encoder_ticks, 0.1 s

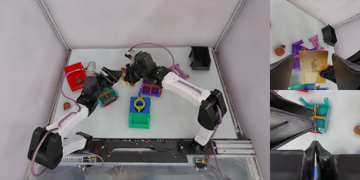R joints 46 101 88 -19 -13 17, 319 88 237, 42 74 -53, 69 -63 -35, 1. L joints -20 64 32 24 3 -51, 344 138 242, 91 -39 -12, -16 -61 78, 68. Camera -174 13 968, 50 3 -87, 1 -100 -3
2570,3195,3044,1827,1900,2236,1,1818,2777,2418,2319,2081,1473,68

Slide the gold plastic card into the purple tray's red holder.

2570,3195,3044,1827,1900,2236,0,1870,2670,2400,2220,2137,1497,68
